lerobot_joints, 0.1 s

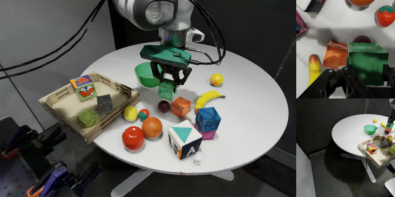R joints -3 34 -15 -105 13 136 -37, 611 -187 122, -2 3 -100, -21 98 3, 48. Camera 190 -448 487, 58 50 -65, 63 -77 -3
{"j1.pos": -3.0, "j2.pos": 33.8, "j3.pos": -15.4, "j4.pos": -105.3, "j5.pos": 13.5, "j6.pos": 136.5, "j7.pos": -37.2, "grip.pos": 55}

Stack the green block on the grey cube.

{"j1.pos": 3.3, "j2.pos": 26.2, "j3.pos": -18.5, "j4.pos": -116.4, "j5.pos": 12.4, "j6.pos": 140.4, "j7.pos": -24.9, "grip.pos": 9}
